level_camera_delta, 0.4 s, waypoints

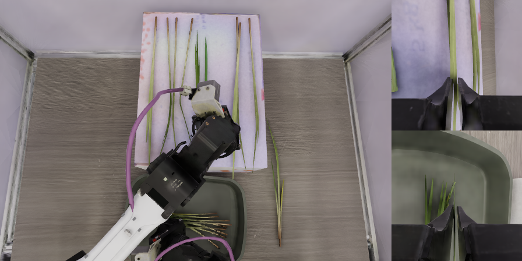R -87 771 -102, -73 60 32, -2 -49 87, 4. L 101 593 138, 46 58 67, 82 -58 -6, 6. Camera 851, 2 98 21, 100 -2 0

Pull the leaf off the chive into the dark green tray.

R500500500500500500497 L496503512503494501497
